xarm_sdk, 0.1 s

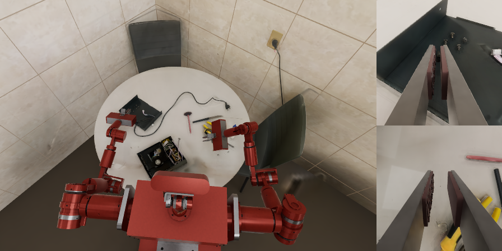R 470 -103 89, 20 53 -82, 94 13 31, 14. L 666 407 37, 85 -6 -52, -6 -100 1, 5. Camera -119 -17 1225, 51 2 -86, 7 -100 3
right.set_servo_cartesian([469.8, -102.9, 89.1, 159.4, -28.4, 107.7])
right.set_gripper_position(127)
left.set_servo_cartesian([666.2, 407.1, 36.9, 179.0, -58.4, -2.8])
left.set_gripper_position(41)

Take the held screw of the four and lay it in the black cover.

right.set_gripper_position(132)
left.set_servo_cartesian([666.3, 407.4, 31.5, 179.0, -58.3, -2.8])
left.set_gripper_position(0)
